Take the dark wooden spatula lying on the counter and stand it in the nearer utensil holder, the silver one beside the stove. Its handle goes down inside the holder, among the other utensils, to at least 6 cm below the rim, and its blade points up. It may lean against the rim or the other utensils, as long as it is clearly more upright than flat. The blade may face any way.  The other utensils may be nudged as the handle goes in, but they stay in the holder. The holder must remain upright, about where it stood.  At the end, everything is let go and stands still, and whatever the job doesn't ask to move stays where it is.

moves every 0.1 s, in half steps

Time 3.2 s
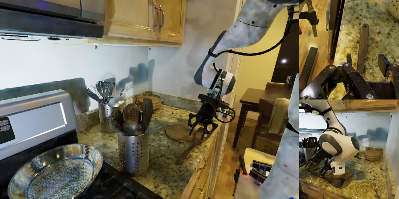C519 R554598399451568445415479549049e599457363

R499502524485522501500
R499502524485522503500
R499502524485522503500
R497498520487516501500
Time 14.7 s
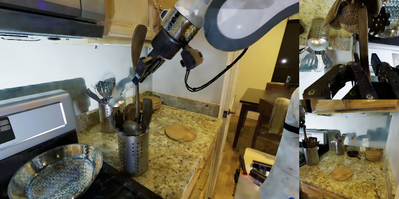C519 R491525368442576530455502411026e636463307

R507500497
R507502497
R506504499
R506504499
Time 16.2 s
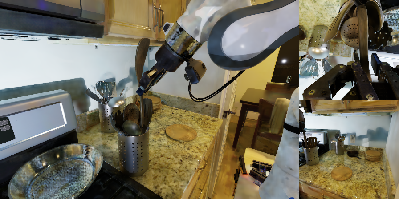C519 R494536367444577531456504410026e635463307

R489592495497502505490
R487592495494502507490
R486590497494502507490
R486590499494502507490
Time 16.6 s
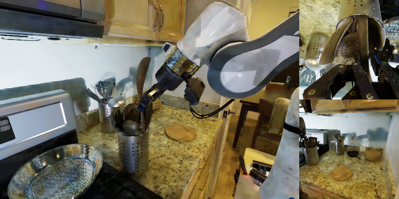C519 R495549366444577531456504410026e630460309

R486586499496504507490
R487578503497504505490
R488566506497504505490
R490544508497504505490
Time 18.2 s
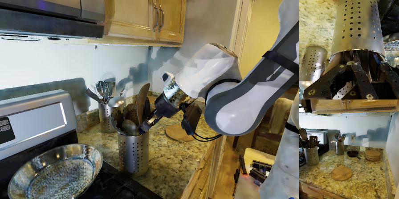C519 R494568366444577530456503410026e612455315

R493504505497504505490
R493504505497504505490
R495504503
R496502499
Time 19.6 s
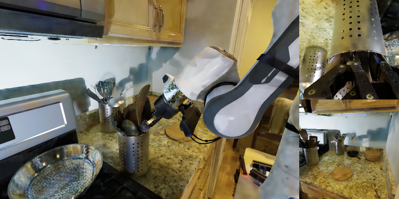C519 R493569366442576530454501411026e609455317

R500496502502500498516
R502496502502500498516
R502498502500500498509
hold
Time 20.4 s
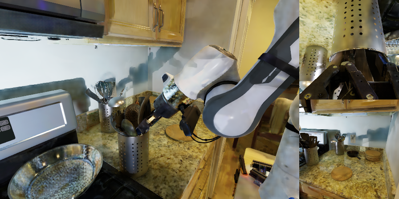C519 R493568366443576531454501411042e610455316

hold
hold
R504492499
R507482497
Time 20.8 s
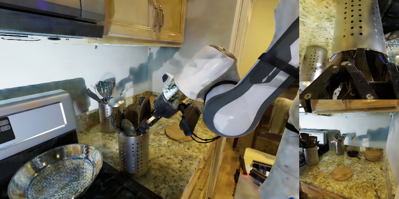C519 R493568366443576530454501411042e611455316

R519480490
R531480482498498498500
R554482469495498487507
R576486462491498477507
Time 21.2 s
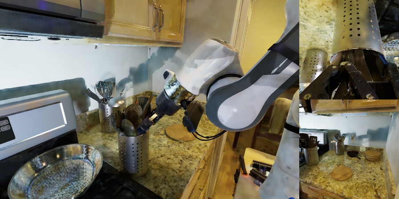C519 R497567364447580528454500411047e618456315

R590476455486498470540
R597466454485498468538
R577468466489496477535
R569456469487496475525
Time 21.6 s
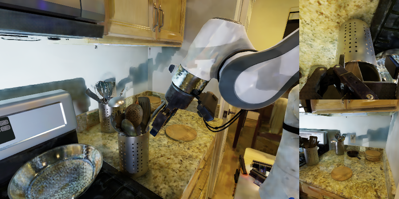C519 R509563358461590522453501412076e635461311

R567448468484496470516
R558436470481496467507
R545422473482494469500
R526442485488494479500e510508494
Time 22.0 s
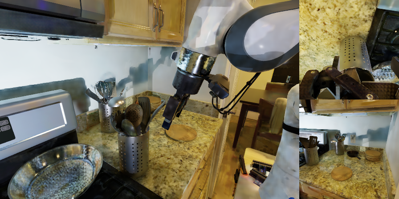C519 R518555352476596513453500412087e644465308

R511466496494494488500e497500497
R502492509499496494500
R501504515
R498506516
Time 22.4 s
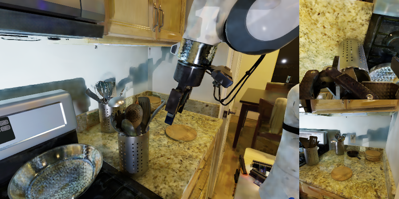C519 R519551351478597510454499411087e645466308

R498504516
R497504514
R496504509
R495502505
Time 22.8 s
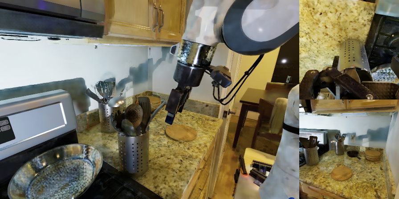C519 R519552353479597510455500411087e644466308

R496500501
R496500501
hold
hold
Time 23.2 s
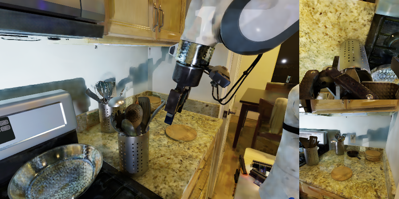C519 R519552353480597510455500411087e643465308

hold
hold
hold
hold
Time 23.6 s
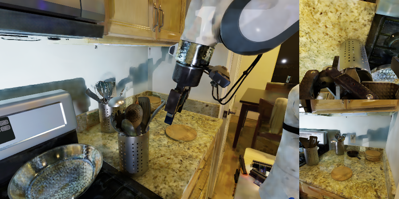C519 R519552353480597511455500411087e643465308

hold
hold
hold
hold
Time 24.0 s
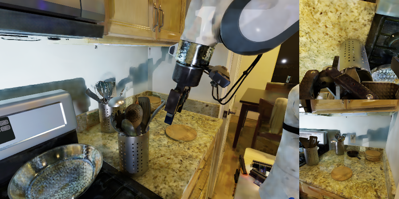C519 R519552353480597511455500411087e643465308

hold
hold
hold
hold
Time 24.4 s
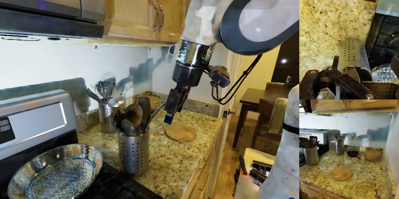C519 R518552353479597511455500411087e643465308

done
